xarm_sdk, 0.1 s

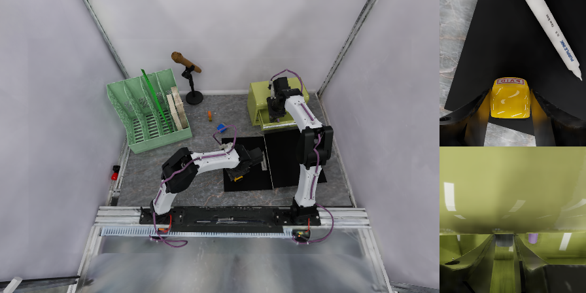R 479 -231 118, 46 5 -89, 10 -99 0, 21. L 198 -38 33, 32 15 -93, 46 -89 2, 42. Camera -165 7 948, 49 3 -87, 1 -100 -3
right.set_servo_cartesian([479.0, -230.7, 117.9, -180.0, -27.6, 6.0])
right.set_gripper_position(211)
left.set_servo_cartesian([197.6, -37.9, 33.3, 178.6, -20.8, 28.2])
left.set_gripper_position(425)

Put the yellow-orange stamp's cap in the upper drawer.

right.set_servo_cartesian([475.2, -225.6, 115.0, -179.4, -26.6, 6.0])
right.set_gripper_position(0)
left.set_servo_cartesian([200.7, -32.9, 24.0, 180.6, -21.8, 28.1])
left.set_gripper_position(0)
